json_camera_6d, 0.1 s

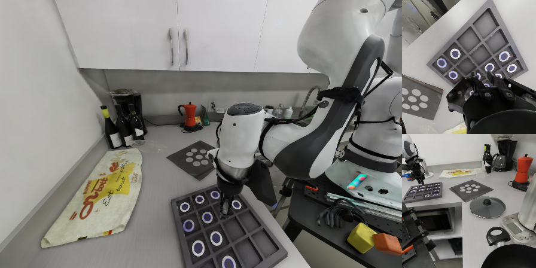R 76 249 411, -3 90 44, -30 42 -86, 36. Camera 498, 2 -89 -46
{"arm": {"position": [0.076, 0.249, 0.411], "rotation": [0.954, 0.161, -0.251, -0.297, 0.416, -0.860], "gripper": 0.036}}

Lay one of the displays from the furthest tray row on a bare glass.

{"arm": {"position": [0.035, 0.300, 0.344], "rotation": [0.946, 0.170, -0.275, -0.322, 0.429, -0.844], "gripper": 0.035}}
